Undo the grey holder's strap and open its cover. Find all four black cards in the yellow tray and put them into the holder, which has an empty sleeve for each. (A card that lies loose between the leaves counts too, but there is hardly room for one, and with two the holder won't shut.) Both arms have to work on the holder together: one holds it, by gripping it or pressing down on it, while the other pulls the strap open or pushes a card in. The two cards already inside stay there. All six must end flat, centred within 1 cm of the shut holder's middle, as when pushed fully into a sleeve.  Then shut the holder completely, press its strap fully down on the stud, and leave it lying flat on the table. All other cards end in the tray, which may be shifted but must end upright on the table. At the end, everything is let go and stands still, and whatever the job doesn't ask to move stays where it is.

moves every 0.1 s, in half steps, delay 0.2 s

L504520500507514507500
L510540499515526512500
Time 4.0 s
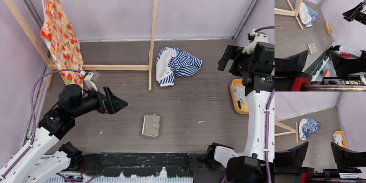C560 R593666375505551586598514485088 L482678341576533555561434455088

L514560499520540516500
L518562500526546517500
L520552498533552515500
L522544496539556514500
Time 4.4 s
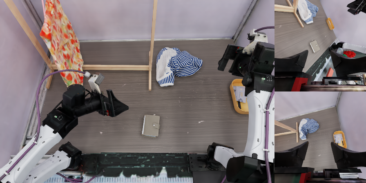C560 R593666375505551586598514485088 L483687341579538549561439450088

L522542498541558512500
L520542498541558512500
L520544500541556512500
L518548498539556512500
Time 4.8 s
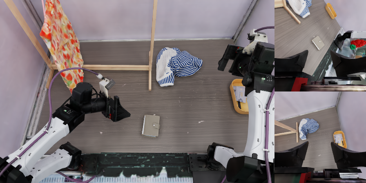C560 R593666375505551586598514485088 L485698341584543533553450432088

L518550498539556512500
L519552496537558512500
L521552494537558512500
L522546496537560510500
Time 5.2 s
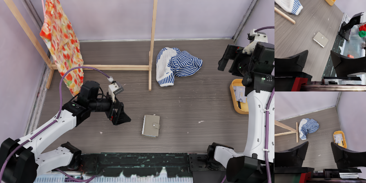C560 R593666375505551586598514485088 L487708341585548519539464416088

L524540496537560510500
L526536501537560508500
L526528503536556506500
L524524502532550505500
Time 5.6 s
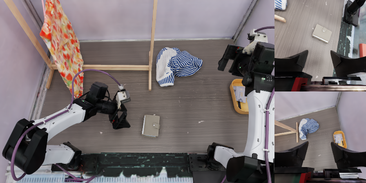C560 R593666375505551586598514485088 L488721340582557503518479404088

L520518502526544503500
L518502502518532500500
L514500503516526500500
L514498503512522499500
